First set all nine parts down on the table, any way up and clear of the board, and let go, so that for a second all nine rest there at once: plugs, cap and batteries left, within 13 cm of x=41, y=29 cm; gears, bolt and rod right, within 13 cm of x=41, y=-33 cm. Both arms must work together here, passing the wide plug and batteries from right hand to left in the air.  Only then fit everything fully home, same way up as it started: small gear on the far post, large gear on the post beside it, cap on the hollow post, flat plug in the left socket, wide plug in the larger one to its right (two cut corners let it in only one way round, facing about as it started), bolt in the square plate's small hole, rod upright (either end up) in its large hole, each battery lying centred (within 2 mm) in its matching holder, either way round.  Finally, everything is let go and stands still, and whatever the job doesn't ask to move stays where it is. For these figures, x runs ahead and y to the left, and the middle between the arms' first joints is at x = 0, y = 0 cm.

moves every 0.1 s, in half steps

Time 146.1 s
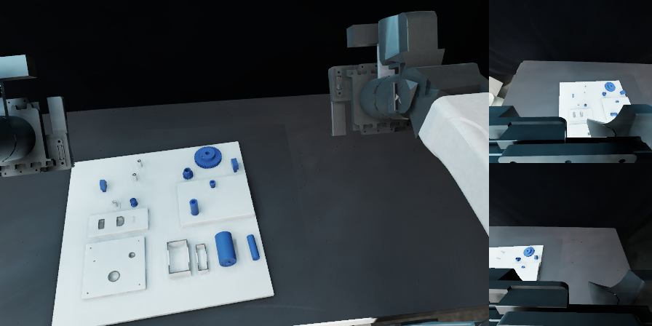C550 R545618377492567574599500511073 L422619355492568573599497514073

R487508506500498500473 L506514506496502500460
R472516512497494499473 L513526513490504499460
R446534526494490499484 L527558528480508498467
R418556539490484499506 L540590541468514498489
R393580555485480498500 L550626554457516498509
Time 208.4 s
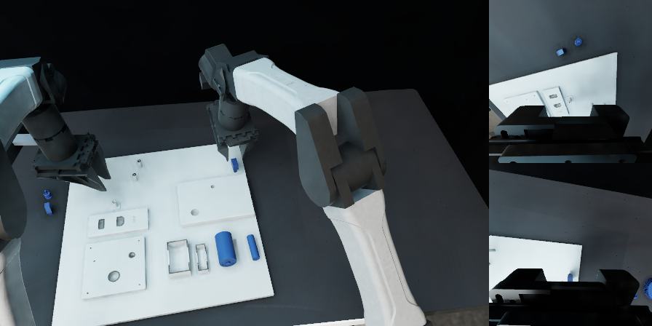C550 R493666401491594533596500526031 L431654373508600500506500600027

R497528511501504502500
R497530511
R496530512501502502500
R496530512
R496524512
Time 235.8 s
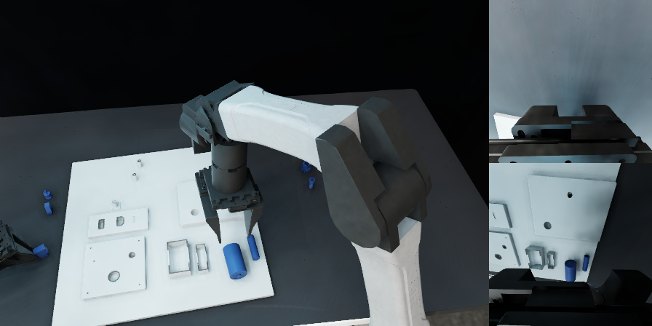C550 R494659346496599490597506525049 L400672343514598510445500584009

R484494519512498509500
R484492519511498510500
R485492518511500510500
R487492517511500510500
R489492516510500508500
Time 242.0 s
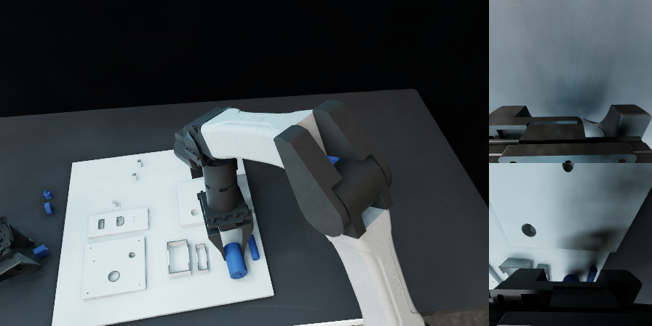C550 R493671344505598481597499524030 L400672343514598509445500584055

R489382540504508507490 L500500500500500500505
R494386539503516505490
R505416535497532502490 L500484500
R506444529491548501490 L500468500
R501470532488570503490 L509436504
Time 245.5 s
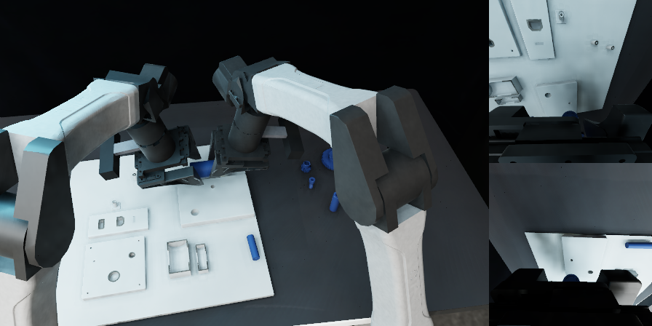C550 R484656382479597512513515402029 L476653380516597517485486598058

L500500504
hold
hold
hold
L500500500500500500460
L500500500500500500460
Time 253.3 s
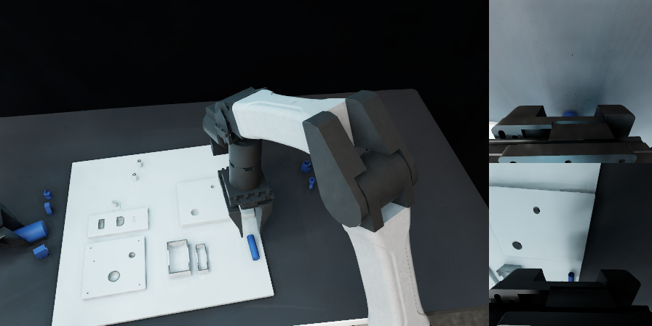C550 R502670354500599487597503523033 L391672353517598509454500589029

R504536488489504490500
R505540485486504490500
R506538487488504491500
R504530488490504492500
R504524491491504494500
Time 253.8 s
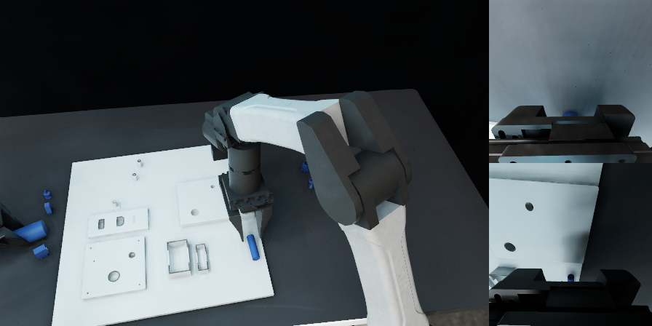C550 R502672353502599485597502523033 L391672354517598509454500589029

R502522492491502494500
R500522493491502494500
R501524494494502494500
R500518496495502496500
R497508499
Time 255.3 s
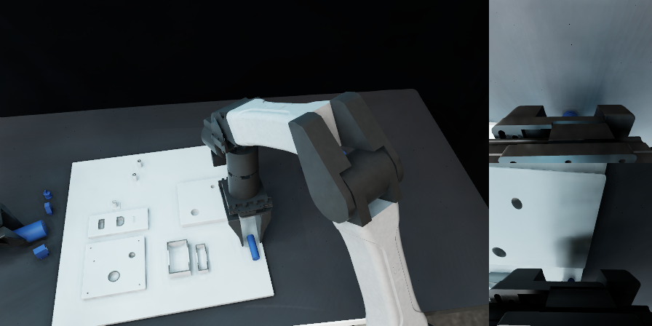C550 R502675352504598482598500522033 L391673354517598509454500589029

hold
hold
R500500500500500500468
R500500500500500500468
R500500500500500500482
R501500502500500500489
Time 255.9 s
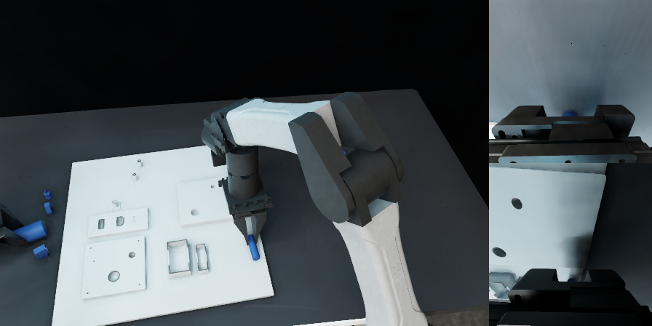C550 R502675352504598482598500522012 L391673354517598509454500589029

R501500502500500500489
R500500500500500500489
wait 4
R500482500 L500494500500500500521
R500466500 L500488500500500500521
R496432509 L500488500500500500521
R495406515500502500490 L504484495
R491394520499508503490 L506482491
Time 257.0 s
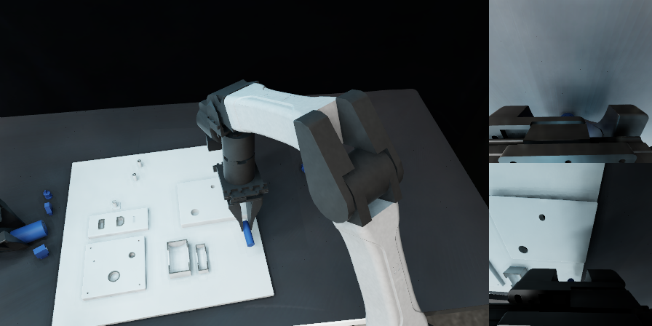C550 R498666357501599486598502522012 L390673355515598510454498589051

R493398516496514500490 L508482490
R496428509490530499490 L508472490
R500456507485546498490 L508462490
R499486510481570500490 L516432492
R492500517479586504490 L524404492
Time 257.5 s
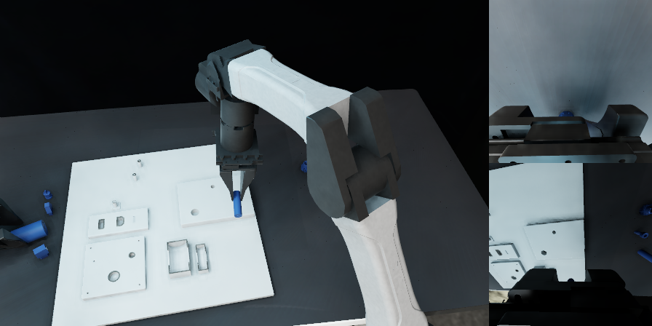C550 R495654364496599490600504505012 L390672355515598510454498589050

R477502528485602509490 L539380495
R465500538490612514490 L555360497
R456502546493616516490 L581366502499504498500
R453498553497620518490 L596384504501506497500
R450486559504622518490 L618422505500508496500
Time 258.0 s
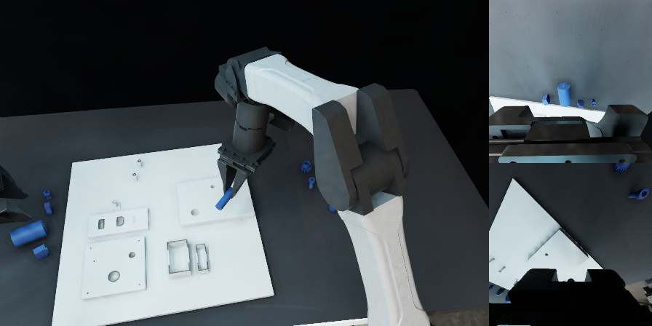C550 R492660370488599488579502439012 L399655360514598511458495590050

R448472568512624519490 L628448510500510496500
R450462568516616518490 L646462520502512499500
R455460568518606517490 L660472523504514500500
R467466558516584514490 L665476532507514500500
R473472545514566510490 L660474538513514502500
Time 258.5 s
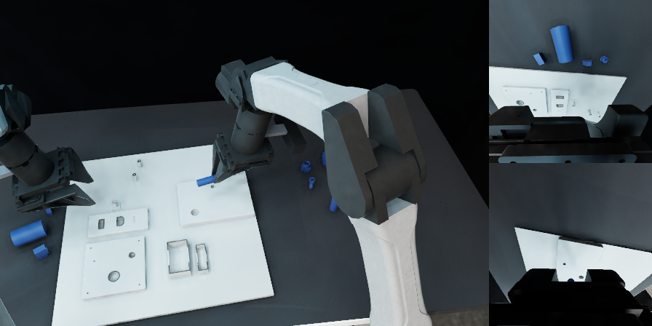C550 R486660379481598504528509404012 L429654368516598510472495596050

R484474527510542508490 L655474541513512502500
R493472516509526506490 L651476543514510501500
R500470507509514506490 L642478544512510500500
R502470503508508505490 L632482550512508500500
R503472501508506505490 L611492542507502500500
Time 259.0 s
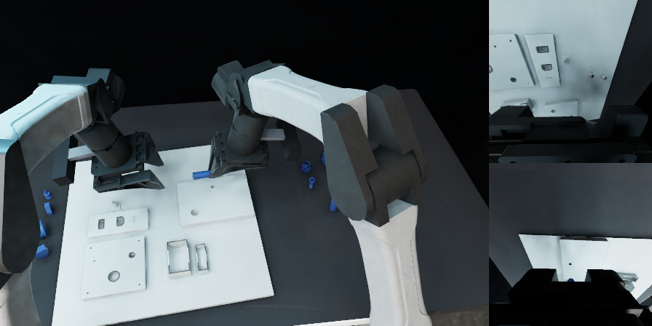C550 R484659382480598509514511402012 L460653377517597516486486598050

R503472501507504503490 L592500528504498500500
R502482499 L569500514
R500496500 L553494510
R501506497 L543488509
R501508497 L539484506
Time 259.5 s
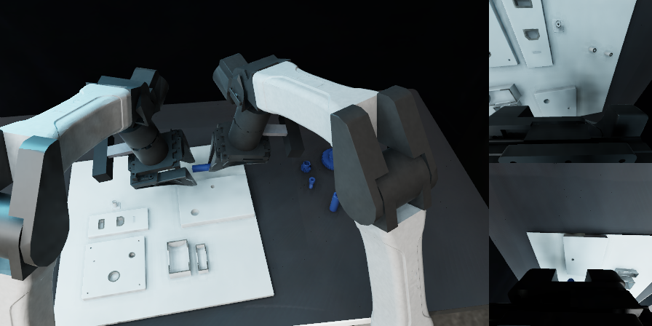C550 R484656382479597512512515402012 L474655380517597518486484598050

R501508497 L527484502
R501506497 L514486496
R499506498 L506488494
R501506497 L503488493
R501506497 L503488493
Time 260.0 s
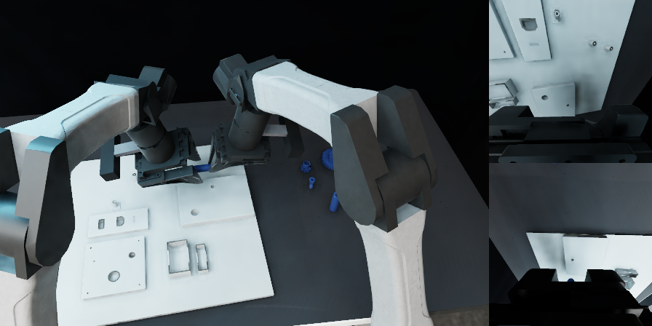C550 R484656382479597512512515402012 L476655381516597519484484597050

R501506497 L503488493
R499506498 L502490492
R501506497 L503494489
R501506497 L502496487
R501506497 L502496487
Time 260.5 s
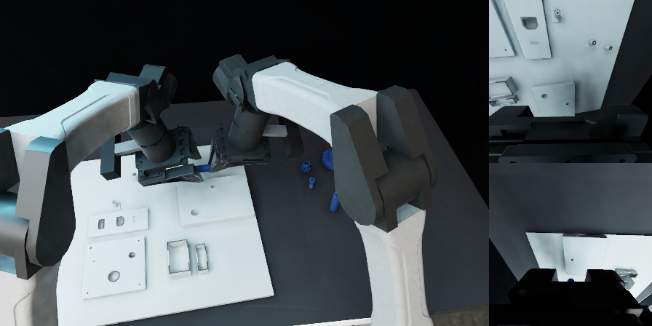C550 R484656382479597512512515402012 L476654381516597519484484597050

R500504500 L500496493
L500496496
L499496498
L500494500
L498494501
L501494502
L499494503
L499494503
L501494502
L500496500
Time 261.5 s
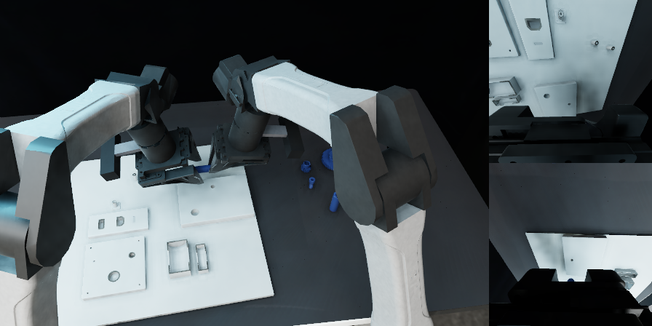C550 R484656382479597512512514402012 L476654380516597517484486598050

L500496500
L500496500
L500496500
hold
hold
L500496500500500500460
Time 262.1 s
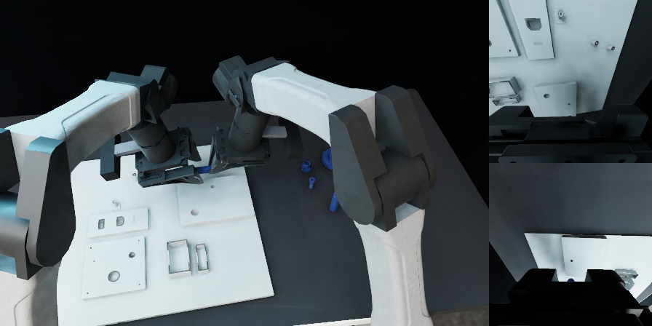C550 R484657382480597511512514402012 L476654380516597517484486598050

L500496500500500500460
L500496500500500500464
L500496500500500500486
L500496500500500500489
L500496500500500500489
L500498500500500500489
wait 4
R502502499500500500526
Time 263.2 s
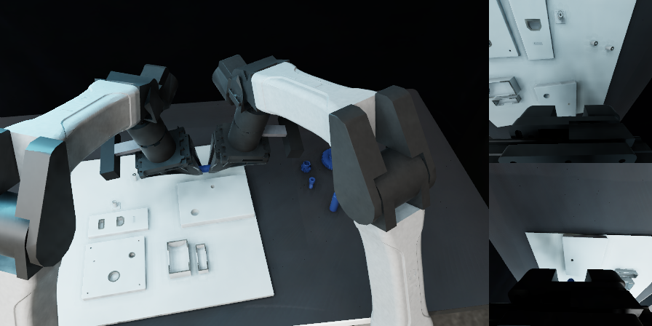C550 R484656382479597512513514402012 L476654380516597517484485598012

R502502499500500500526
R501502497500500500523
R502502499
hold
hold
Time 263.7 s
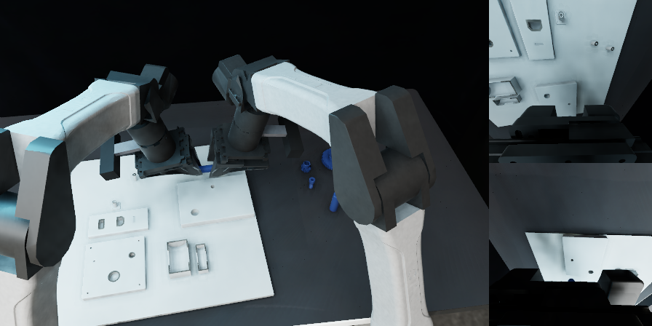C550 R484656382480597511513514402036 L476654380516597517484486598012

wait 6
R518498503 L483500499
R534492510 L466500498
R558488514502494496500 L429504492500498500490
R581482521505490492500 L399510485498496501490
R589482518504478483500 L361522477496492500490
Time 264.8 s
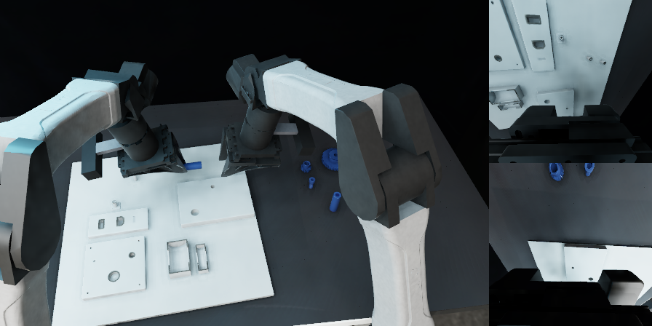C550 R490658384481598511514514402036 L469652380515597519481484597012

R586482510505466474500 L348528474494490499490
R585480511508450464500 L340532469494488499490
R589484518511438458500 L340530469496490498490
R602500521513432449500 L342528468498490497490
R616512520515430444500 L345528469497492495490
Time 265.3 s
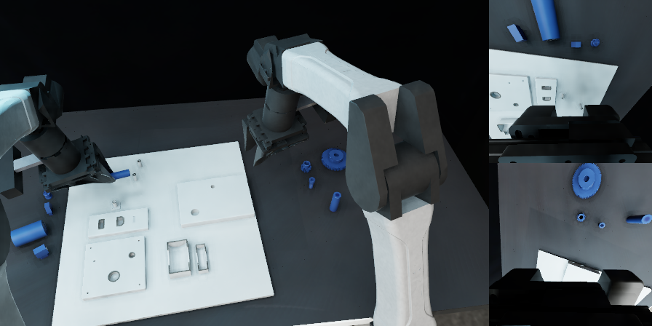C550 R507655389498599516546515413036 L430655376510598517465487593012

R620512520519430444500 L345528466497492495490
R617508526523428446500 L347530465494492494490
R615504530531428451500 L352534467493494493490
R612484541541428456500 L356540472490494492490
R606460557553426465500 L383550474488496488490
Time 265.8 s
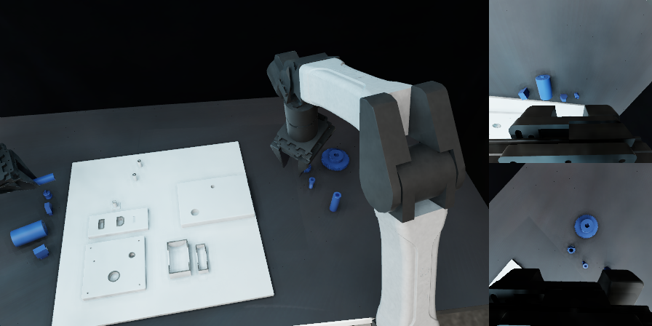C550 R528662389517595526581501442036 L394654372505598521452484587012

R599450573564426470500 L409554471487500487490
R594450580569424474500 L441570473486504485490
R593456581570424476500 L461584475485506483490
R580456580566428481500 L482592478487506482490
R565450579564432486500 L493594481487506482490
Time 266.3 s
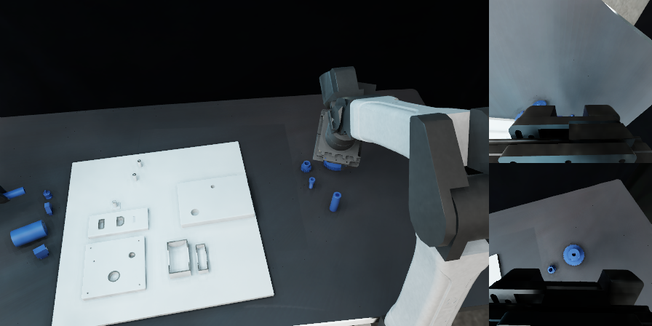C550 R548663394513581557598500479036 L381662368507599515450490586012

R539444575557442493500 L501578486491504485490
R520440563549452496500 L503566489492504486490
R501442551539464499500 L504558491494504487490
R493446537529476501500 L504558491494504487490
R491452527522484501500 L505558492494502487490
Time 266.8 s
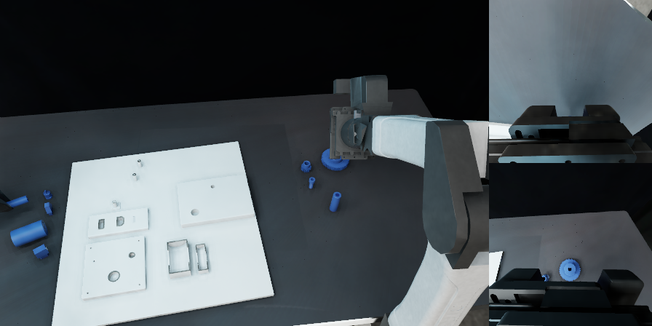C550 R552661400501570571600499499036 L381667367510599512451494587012

R495458519517490501500 L506558491494502487490
R498462515515492502500 L506556491494502487490
R498462513513494502500 L505556492494502487490
R500468512511496503500 L505554492494502487490
R500480507506498501500 L505550492495502489490
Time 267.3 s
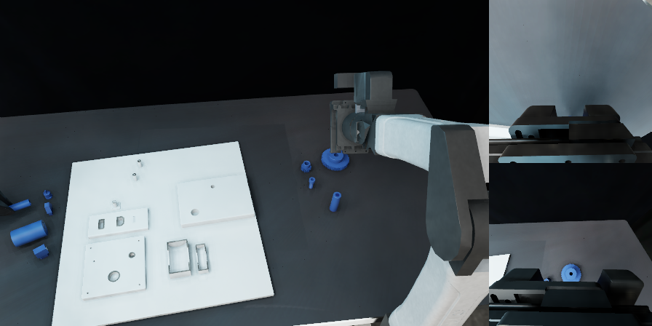C550 R551656402498566575600500503036 L382669367511599510451496587012

R500492504 L503544493496502490490
L503540493496502490490
L503540493496502490490
L503540493496502490490
L501536494497502492490
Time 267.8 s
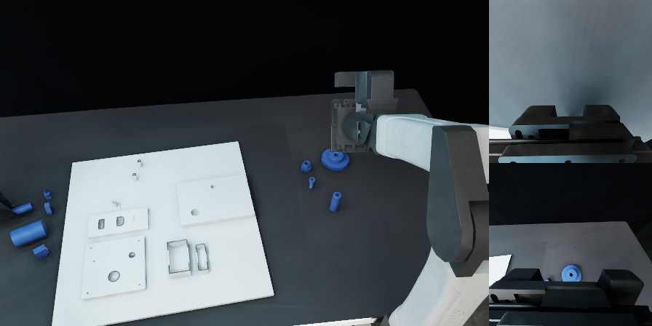C550 R551656403497565576600500504036 L382672366514599509451499587012

L501524497
L500510500
hold
hold
L503502498
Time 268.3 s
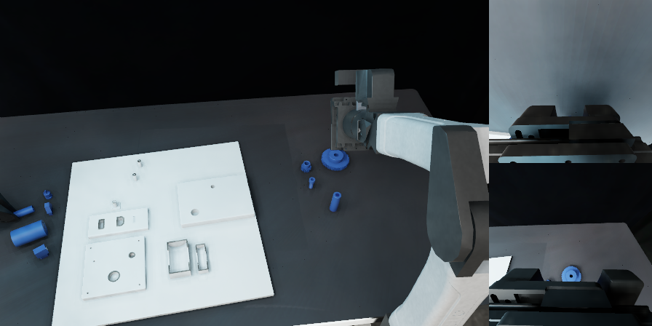C550 R551655403497565576600500504036 L381674366515598509452499588012

R501506497 L502502496
R500506496 L502502496
R501506497 L502502496
R501506497 L502502496
R501504497 L502502496
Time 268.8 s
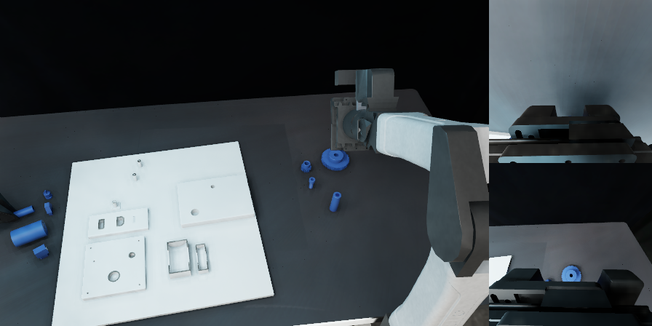C550 R551655403497565576600500504036 L382674366515598509452499588012

R502504499 L502502496
R500504500
hold
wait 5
L500498500500498500522
L500498500500498500522
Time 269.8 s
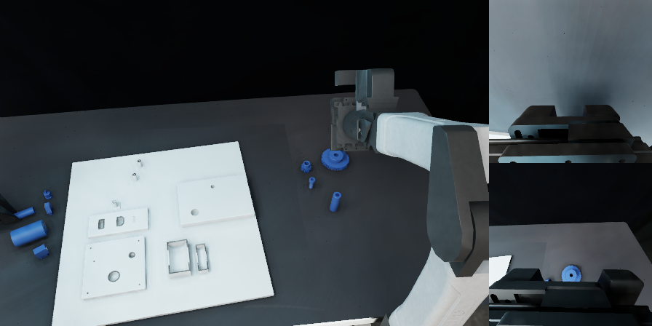C550 R551655403497565576600500504036 L382675366516598509452500588023

L500498500500498500520
hold
hold
hold
hold
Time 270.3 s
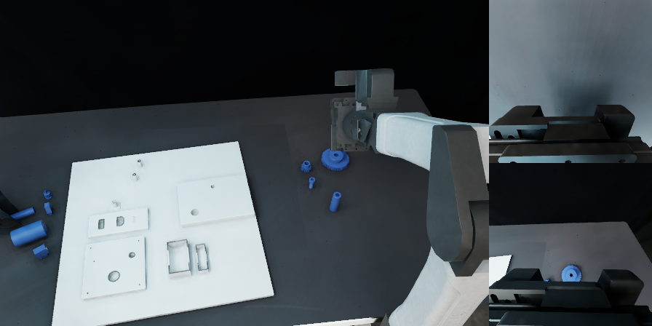C550 R551655403497566575600500504036 L382675366516598509452500588034

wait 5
L500480500
L498464501500502500500
L507434496
L513404494
L519394488503502508500
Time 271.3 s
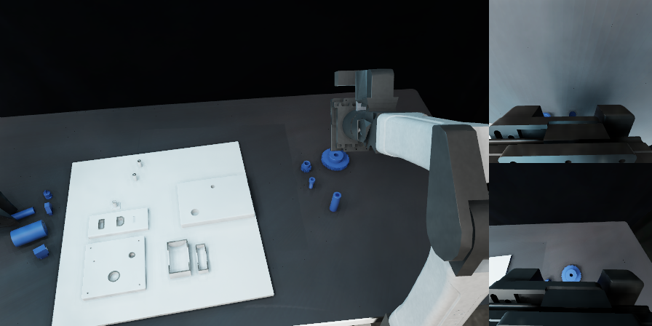C550 R551656403497566575600500504036 L383672365517598507451502587034

L522390482503502512500
L528418473500502523500
L539456464493502530500
L550490455487502541500
L541500460488502550500
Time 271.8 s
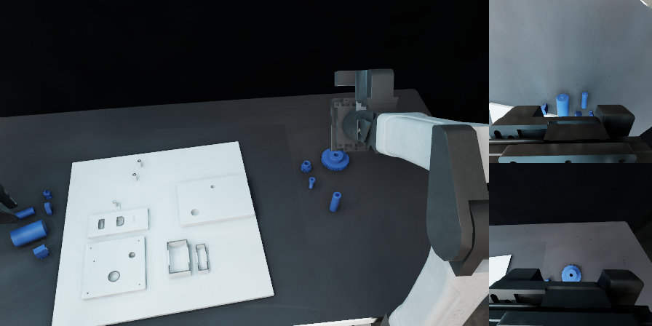C550 R551656403497566575600500504036 L390659359508600506452498588034

L519496474494500548500
L498486489502498546500
L482486504505496535500
L479488508505496523500
L483488511503498517500
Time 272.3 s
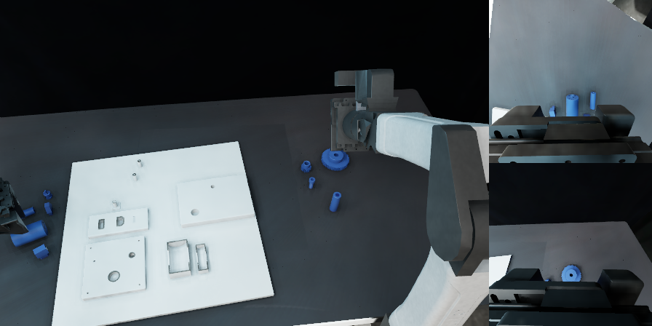C550 R551656403497566575600500504036 L395660354488599502453493588034

L486488508503500512500
L493488507504502510500
L494488506503502508500
L497488507503502508500
L498490504503502505500
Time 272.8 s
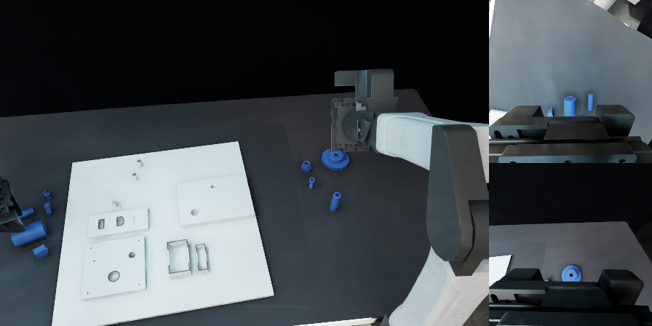C550 R551656403497566575600500504036 L394660354484599502454491588034

L498492504
L498496501
hold
hold
hold
R500512504500500500510 L498512501496500498516
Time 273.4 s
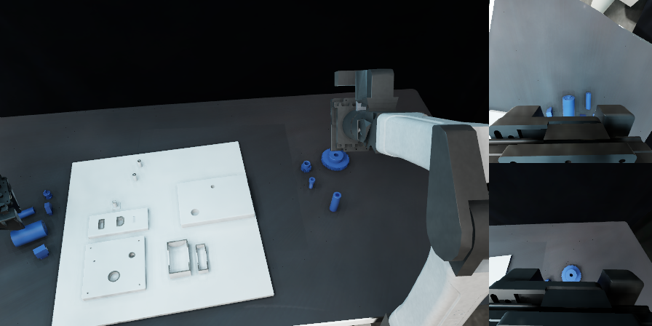C550 R551656403497566575600500504039 L394659355483598503454489588037

R500524512500500500510 L495522503495500496516
R500542519500502500505 L493534504491500494509
R501544525 L493544504490500492500
R501536525506502501500 L491548505489500493500
R501526525508502502500 L493546507491500494500
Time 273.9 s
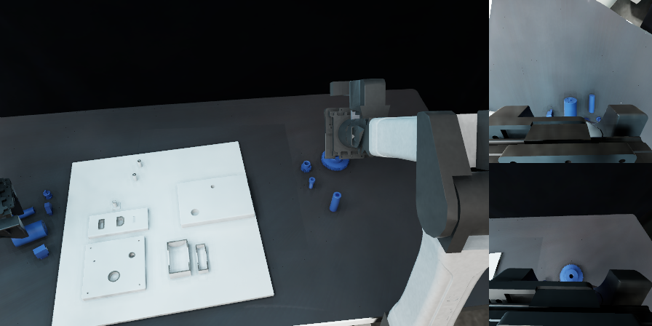C550 R551665405497569573600500504046 L394663354485599500454493588050

R502518522510502501500 L492538510492502495500
R502518518507502500500 L492536510494500494500
R503518512506502501500 L493534507494500494500
R504518510 L491532508494500494500
R503518508 L491530508495502496500
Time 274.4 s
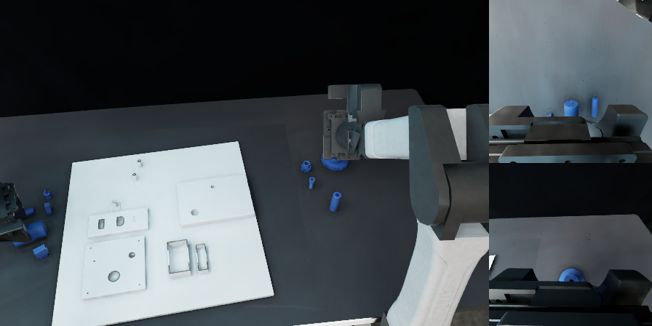C550 R551668408497567574600500504046 L394666354486599497454496588050

R503518508 L491532508494502494500
R503518505 L491532508495502496500
R502514503 L491526508495502496500
R504508502 L491520508
R503506501 L493518507
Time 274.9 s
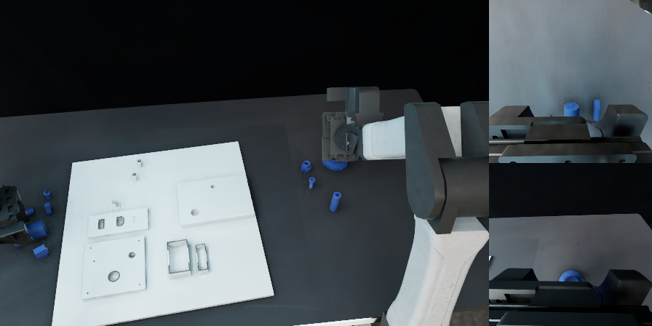C550 R551670409497567574600500504046 L394669354487599496454498589050

R503504498 L493518507
R503506498 L493518507
R503506498 L493514504
R504506495 L495508503
R503510493
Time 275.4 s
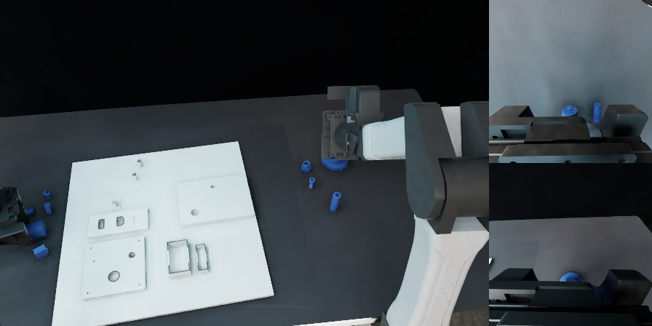C550 R551670410497565576600501503046 L393671355488599494454499589050

R504510491
R503508493
R502504496
hold
hold
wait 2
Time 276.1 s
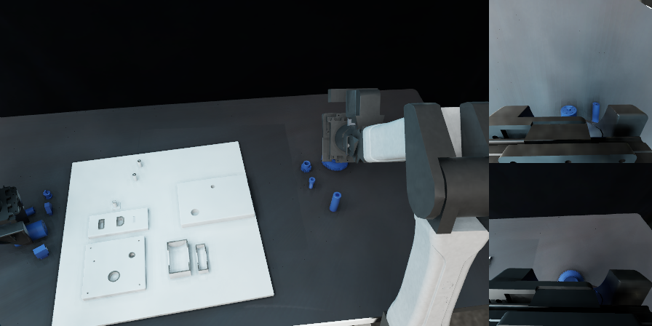C550 R551671409497566575600501503046 L393671355488599495454499589050

R502500499499500498460 L502500499500498500460
R502502499499500498460 L501500497500498500460
R502500499499500498470 L501500497500498500464
R502500499499500498472 L501500497500498500472
R500500500499500498472 L501500497500498500472
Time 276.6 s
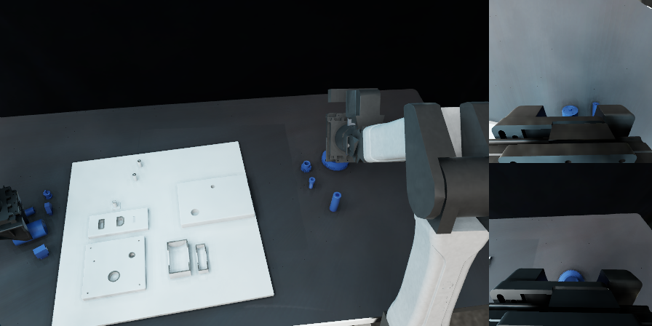C550 R551671409497566575600501503030 L393671355488599495454499589029

R500500500500500500472 L501500497500498500472
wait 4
L502482499
L502466499
L512434497
L527404498500502500490
L540390496501510502490
L551388492502516503490
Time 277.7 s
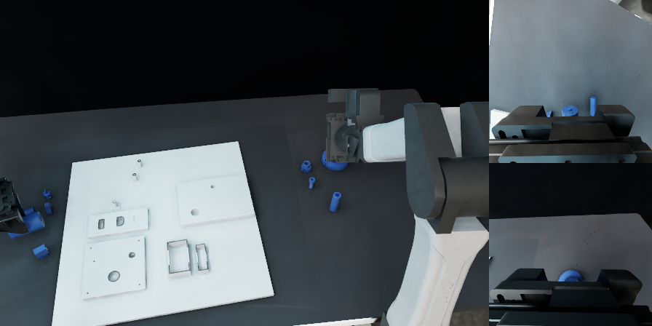C550 R551671409497566575600501503030 L395662355488599494454500589029

L569416486500530504490
L576446482499542506490
L590470478498562508490
L602484470497576511490
L610490469499588514490
